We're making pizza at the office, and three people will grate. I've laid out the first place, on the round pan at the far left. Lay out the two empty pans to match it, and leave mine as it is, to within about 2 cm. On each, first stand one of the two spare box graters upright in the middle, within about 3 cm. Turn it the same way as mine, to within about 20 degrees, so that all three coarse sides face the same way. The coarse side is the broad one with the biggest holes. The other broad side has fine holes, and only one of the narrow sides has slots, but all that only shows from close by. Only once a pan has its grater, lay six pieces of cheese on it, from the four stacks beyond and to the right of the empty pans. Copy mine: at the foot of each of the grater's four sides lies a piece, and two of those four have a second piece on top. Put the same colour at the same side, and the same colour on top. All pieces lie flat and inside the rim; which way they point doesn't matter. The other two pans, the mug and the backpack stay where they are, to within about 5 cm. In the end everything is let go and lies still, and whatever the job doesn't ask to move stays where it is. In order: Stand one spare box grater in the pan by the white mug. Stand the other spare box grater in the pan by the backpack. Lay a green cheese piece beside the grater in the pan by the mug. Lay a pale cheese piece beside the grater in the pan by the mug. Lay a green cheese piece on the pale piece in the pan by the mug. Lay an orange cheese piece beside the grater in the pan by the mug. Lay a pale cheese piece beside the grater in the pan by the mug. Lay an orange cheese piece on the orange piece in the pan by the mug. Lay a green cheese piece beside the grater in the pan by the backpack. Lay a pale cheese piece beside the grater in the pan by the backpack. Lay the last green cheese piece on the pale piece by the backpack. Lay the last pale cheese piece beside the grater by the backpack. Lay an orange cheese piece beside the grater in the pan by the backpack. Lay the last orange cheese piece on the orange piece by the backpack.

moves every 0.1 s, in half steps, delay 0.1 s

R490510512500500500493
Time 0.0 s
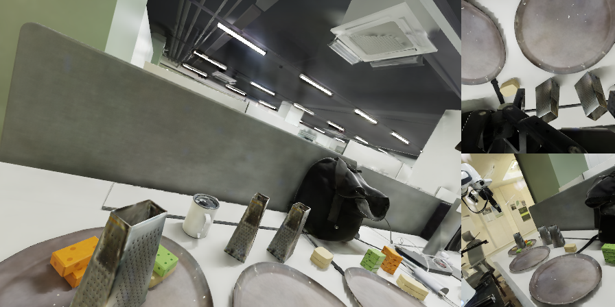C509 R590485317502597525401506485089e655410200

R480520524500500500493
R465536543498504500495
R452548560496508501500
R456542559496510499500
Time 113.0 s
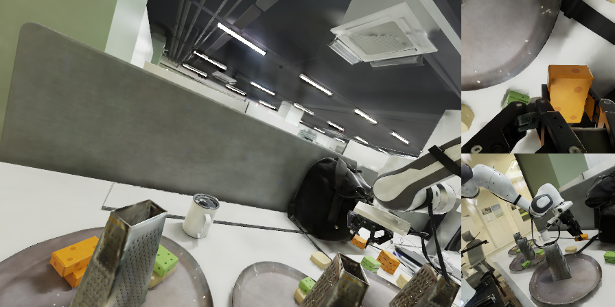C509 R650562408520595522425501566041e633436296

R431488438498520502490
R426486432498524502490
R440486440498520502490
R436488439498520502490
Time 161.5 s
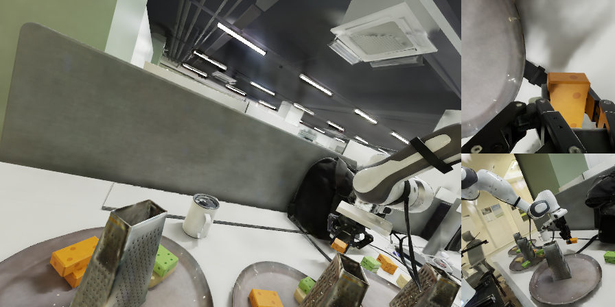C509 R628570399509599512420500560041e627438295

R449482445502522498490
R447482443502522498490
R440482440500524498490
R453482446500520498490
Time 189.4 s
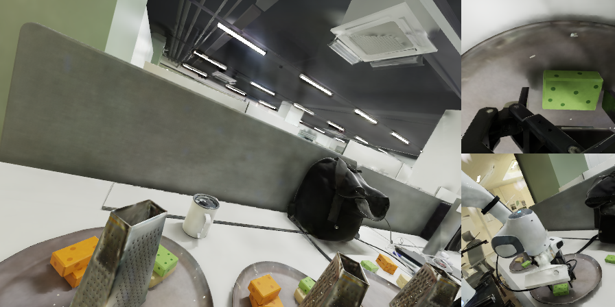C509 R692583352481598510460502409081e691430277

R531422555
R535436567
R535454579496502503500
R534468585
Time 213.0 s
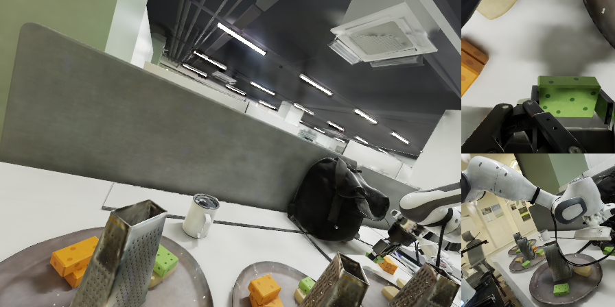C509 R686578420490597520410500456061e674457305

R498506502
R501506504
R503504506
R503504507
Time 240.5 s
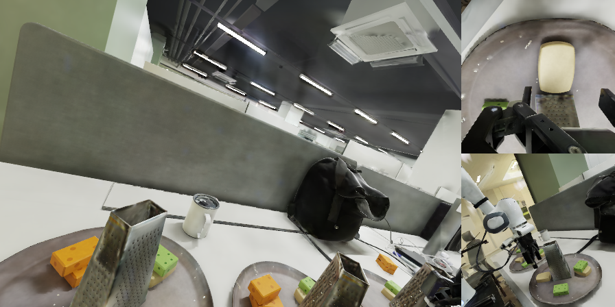C509 R659563340503600505409501542075e650410265

R531342555502492502500
R542380570504490499500
R551414578506490499500
R556442583506490497500
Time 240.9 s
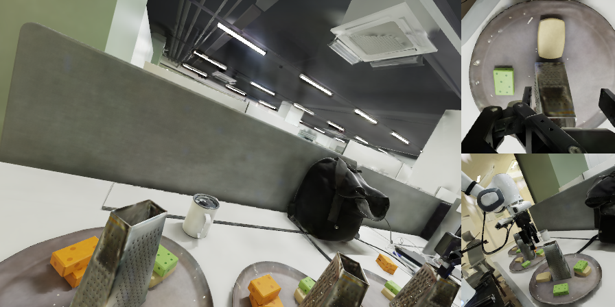C509 R662541347503600506409500541075e651405250

R545468565502492498500
R548488570502492498500
R550500580504492497500
R558508593504490497500
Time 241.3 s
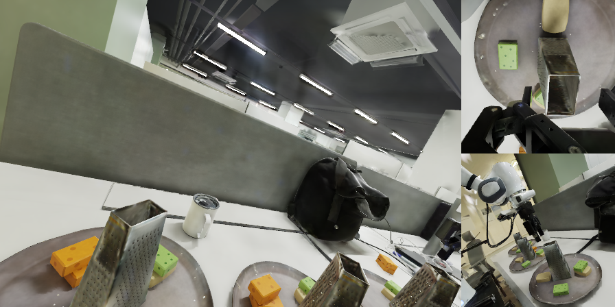C509 R668535355504599510408500539075e652405251

R550508580504492497500
R553516588506492497500
R554522592508492499500
R558524603510492498500
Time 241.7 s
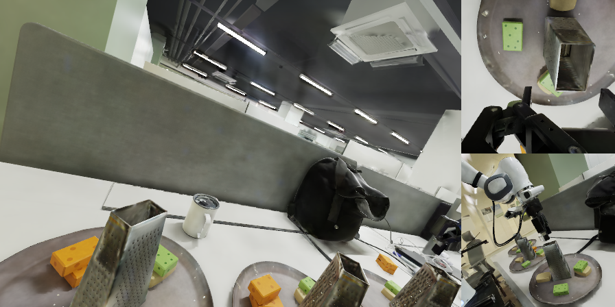C509 R675535364505599511407501537075e653408259

R549522588510492498500
R548528593510492498500
R549532597510492500500
R554536604512492500500
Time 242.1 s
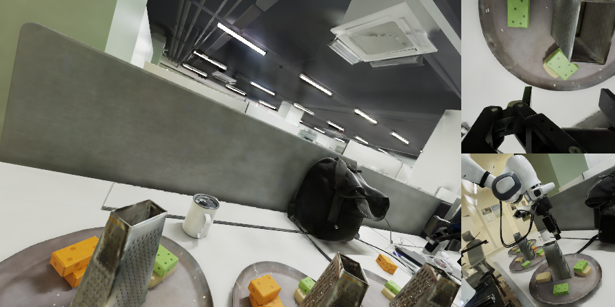C509 R681538373508599514406502535075e655411267

R545530589511494502500
R546536591510494500500
R546538595513492502500
R550542605514492501500
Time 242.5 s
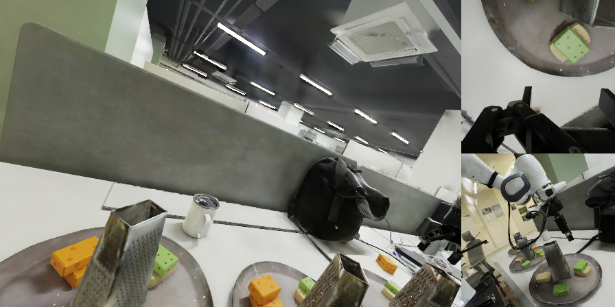C509 R688542382509598517406502534075e657416275

R541536588513494502500
R541540590511494502500
R542542594511492502500
R546546603513492502500
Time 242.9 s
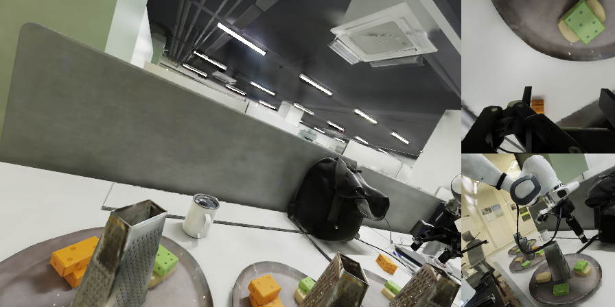C509 R694547391510597521405502532075e659422283

R539538590513494502500
R542544592513494502500
R542548594513492502500
R546550603513492502500
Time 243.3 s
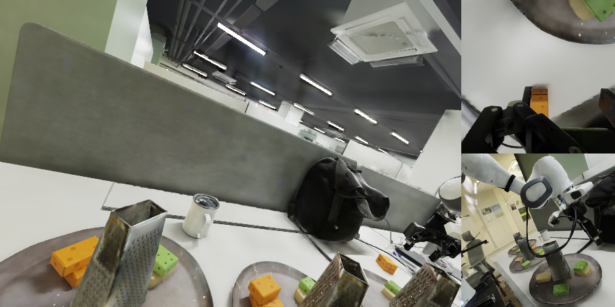C509 R699552400510597523405503530075e662429290

R539542588513494502500
R541546590513494502500
R542550594513492502500
R546554601515492503500
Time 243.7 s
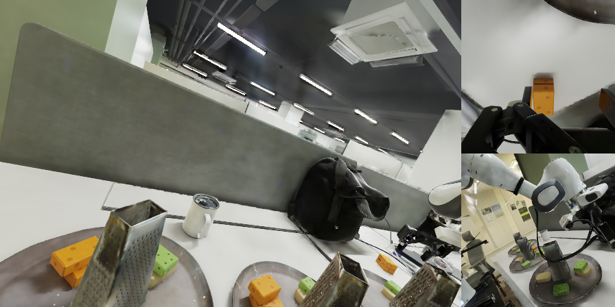C509 R704557408511596526404503529075e665436296

R539546586513494504500
R539548586513494504500
R536546581511494502500
R531542580511494504500
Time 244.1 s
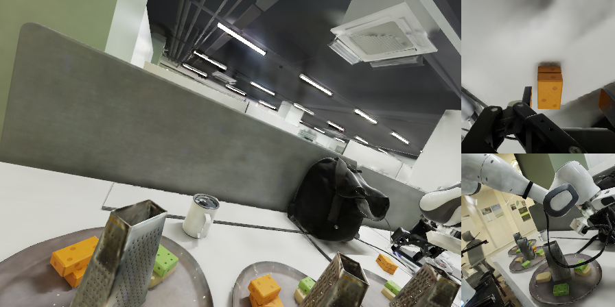C509 R709563418511595529404503527075e669446302

R528540572509494504500
R524534561509496504500
R520532551507496505500
R516526544505496505500
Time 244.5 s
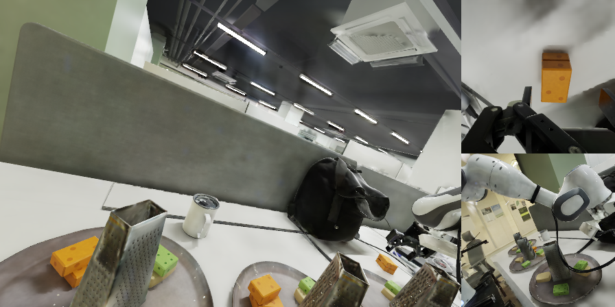C509 R713568425512594532404503526075e671455305

R513524538505496505500
R513522534503496506500
R512520532503496506500
R512520530503496506500
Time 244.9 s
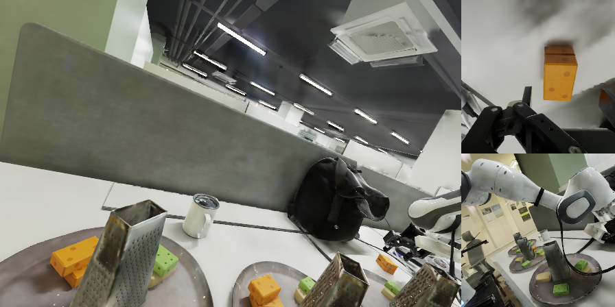C509 R714570429512594533404503526075e672460307

R509520529503496506500
R509516525503496506500
R506512519503496506500
R505510515503496506500
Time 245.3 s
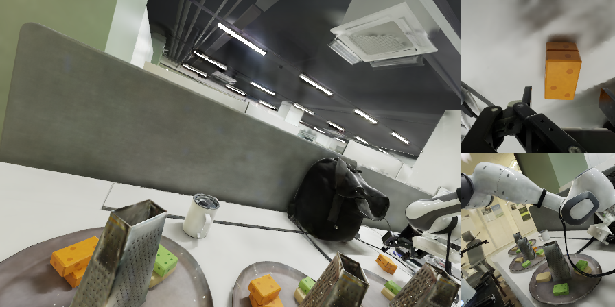C509 R715572431512593534404503526075e673463308

R505508513501496506500
R504506511501496506500
R504506511501496506500
R504506509503496506500
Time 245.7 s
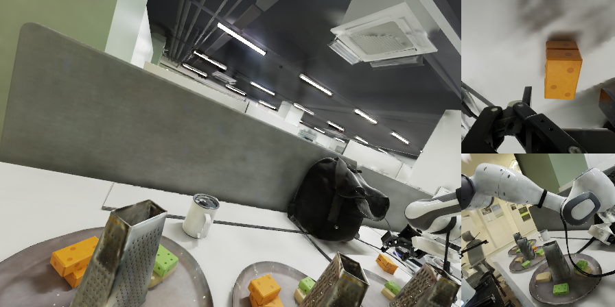C509 R715572431511593534403502526075e673465308

R501506508
R501504504
hold
hold
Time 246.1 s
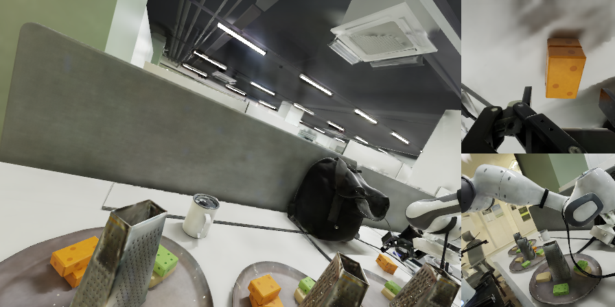C509 R716573433509593535403500524075e674467308

R496498499
hold
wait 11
R502496498
R502496498
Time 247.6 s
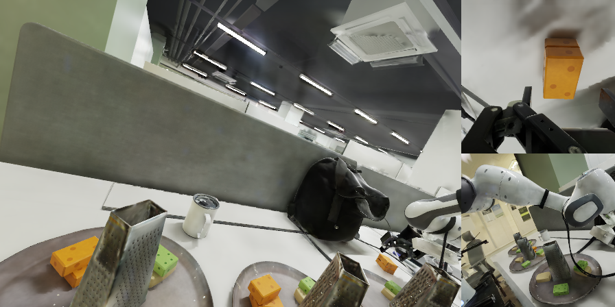C509 R715574433509593535403500524075e674467308

R502496498
R502496498
hold
hold
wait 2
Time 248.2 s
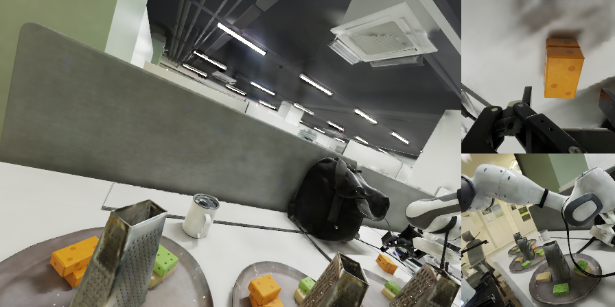C509 R716573432509593535403500524075e674466308

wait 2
R500514502500502500491
R501524504500502500491
R501532504500502500493
R501530506
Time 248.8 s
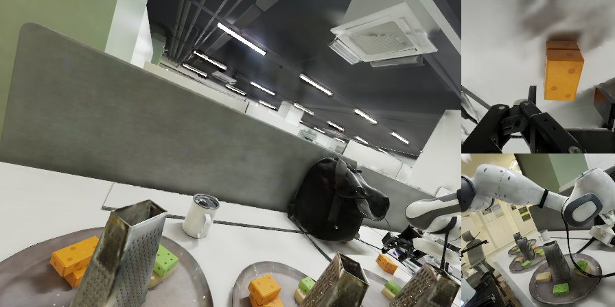C509 R715574432509594534403500524066e674466308

R503532507
R504532511
R505532513
R507532515
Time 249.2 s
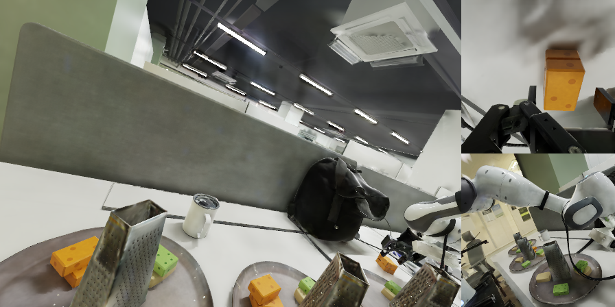C509 R715577430508594533403500524066e674468308

R507532517
R508528519
R508522521
R506516523
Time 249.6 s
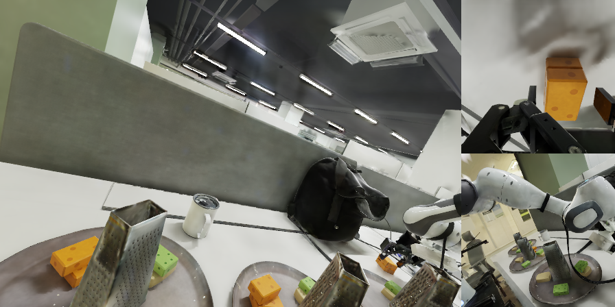C509 R715580430508594533403500524066e674469309

R506512523
R506510523
R506512521
R506510519
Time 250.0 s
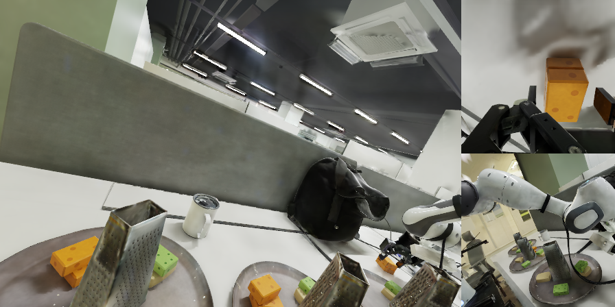C509 R715581430509594533403500524066e674470309

R505504517
R505498515
R504492509
R501492504
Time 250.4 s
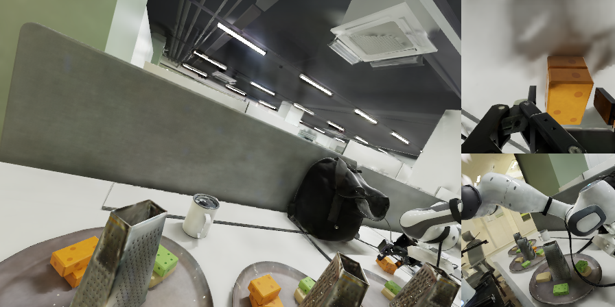C509 R716582432509593535403500525066e675473309

R500494500
R499498496
R499500494
R499500494
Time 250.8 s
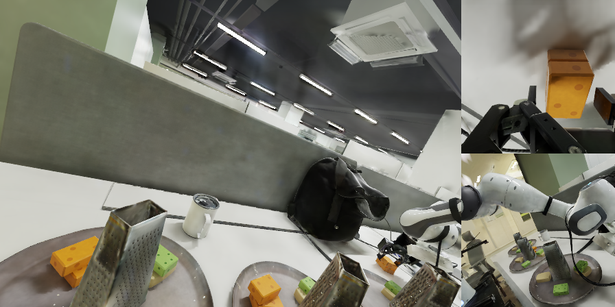C509 R716582433509593535403500525066e675474309

R499500494
R499500494
R499500494
R499500494
R499500494
R499500494
R499500494
R499498494
R499498496
R499496496
R500496498
R500496498
R500496498500500500460
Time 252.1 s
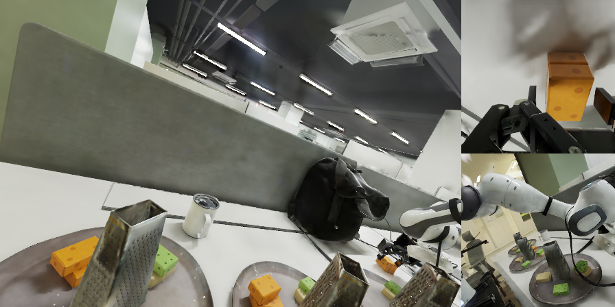C509 R716582433509593535403500525066e675474309

R500498498500500500460
R500498498500500500460
R500500498500500500460
R500500500500500500460
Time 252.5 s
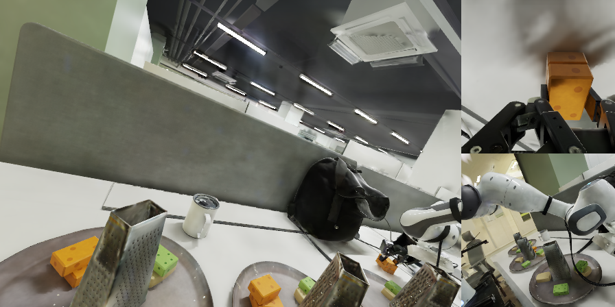C509 R716582433509593535403500525042e675473309

R500502500500500500460
R500488500500500500460
R500476500500500500460
R500446500
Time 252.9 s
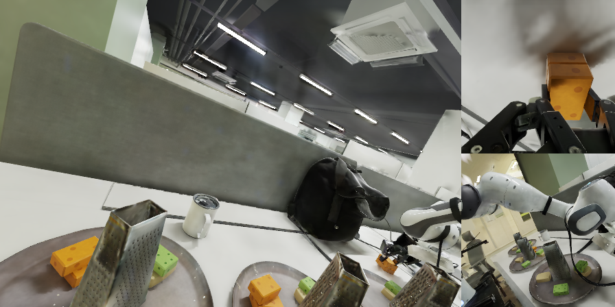C509 R716581432509593535403500525041e675472309

R500420500
R500432498
R499454494
R499480492
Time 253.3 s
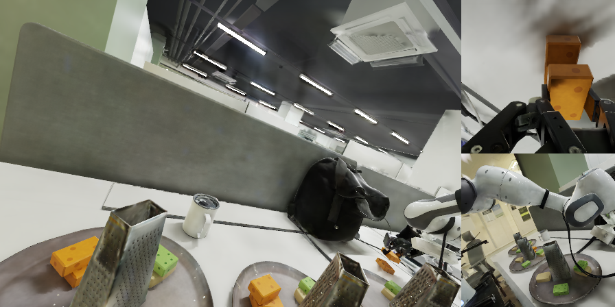C509 R716572434509593536403500525041e674468308

R500500492
R501506494
R502504498
R503498504
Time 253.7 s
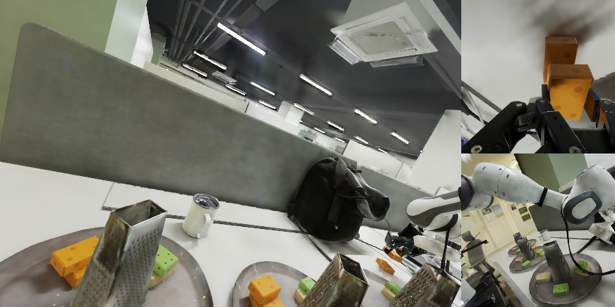C509 R715571432509593534403500525041e674465308

R503496506
R503496506
R503496506
R503496506
R503498506
R501498504
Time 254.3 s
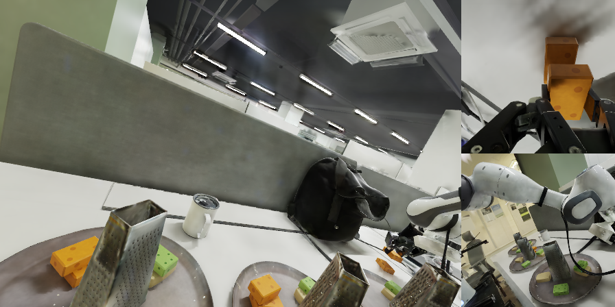C509 R716571432509593535403500525041e674465308

hold
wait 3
R482500493
R463498485498504500490
R436494473498512500490
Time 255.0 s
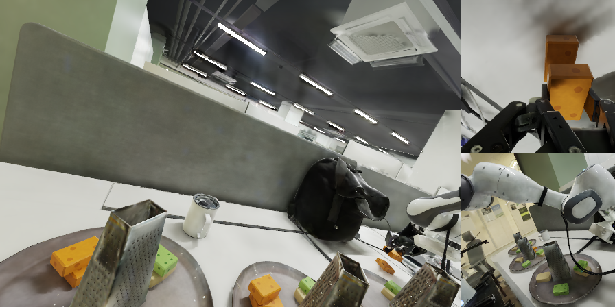C509 R716571432509593535403500525041e674465308

R415492461498522500490
R414488455498524498490
R413484447500528498490
R414480443500530498490
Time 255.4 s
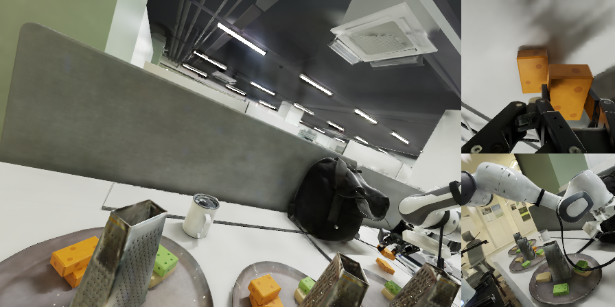C509 R704571430511594532406500534041e667460308

R417480436502534498490
R435482445502528498490
R436482441502528500490
R433482437504530499490
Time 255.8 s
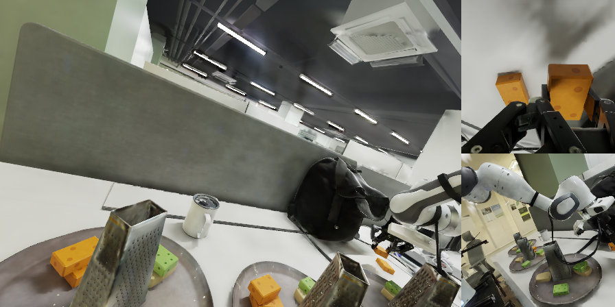C509 R692570425517594528412501548041e656453307

R429482434504534499490
R438482442504526499490
R436484439504526499490
R435486435506528499490
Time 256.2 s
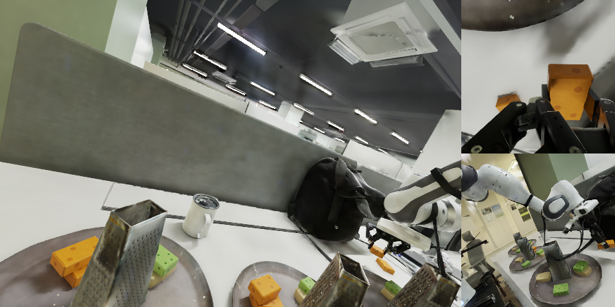C509 R682568418521594525420502560041e646447305

R431486427506532499490
R443488437506526499490
R441490434504526501490
R442494430504528501490
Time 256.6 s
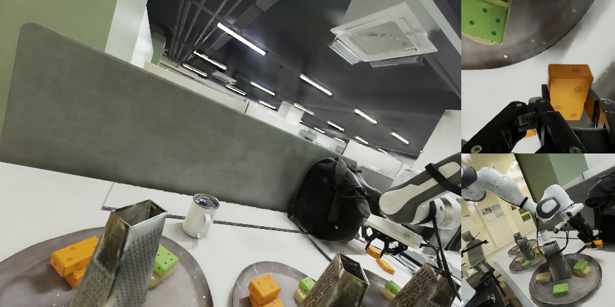C509 R672568411526594522430503571041e636443301

R440496422504532501490
R451496432504526501490
R447500426504524501490
R449506422504524501490
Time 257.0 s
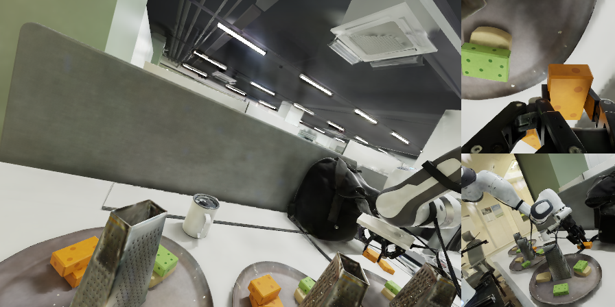C509 R664568402530593519440502580041e627440297

R447510414504526501490
R456506427503520504490
R458512427505514503490
R459516424505508503490
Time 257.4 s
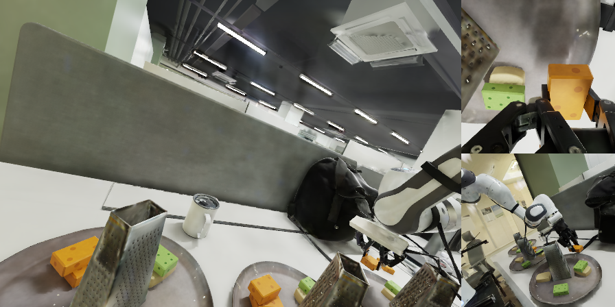C509 R657571392533593516450503587041e620438292

R460522416505504503490
R466518429505502505490
R471524430505500505490
R476524437505500505490
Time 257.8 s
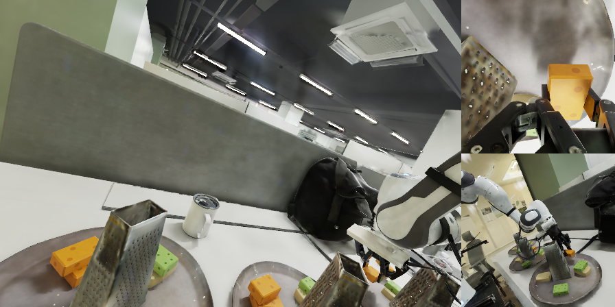C509 R652575382534593515452504588041e615437289

R481526443505500505490
R480524449505500505490
R480520459505500505490
R485520472505500505490
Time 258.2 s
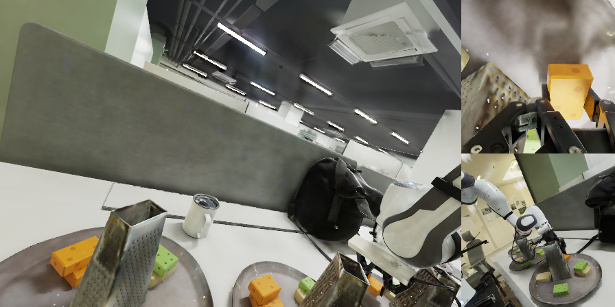C509 R650580375534593515452504588041e613437287

R486520482507500505490
R492520489507500505490
R495522495507500505490
R495524497505502503490
